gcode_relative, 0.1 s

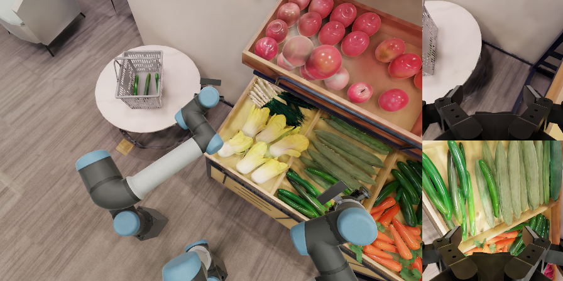R 562 -442 550, 50 -23 -83, 80 -25 55, 85. L 721 243 411, 44 32 -84, 50 -87 -6, 85. Camera 243 -92 1298, 30 20 -93, 56 -83 0

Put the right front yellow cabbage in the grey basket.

T1 G91 G1 X0.0 Y0.0 Z0.0 A0.0 B0.0 C0.0 S85.0
T2 G91 G1 X-12.7 Y-34.2 Z-3.8 A-0.5 B0.6 C-4.3 S85.0
